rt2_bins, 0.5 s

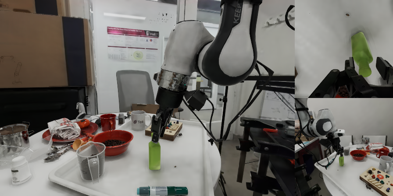R 477 70 117, 23 -2 -97, 4 100 -1, 40. Camera 335 482 322, 40 -90 -18, -92 -40 1

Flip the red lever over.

0 128 128 128 128 128 128 133
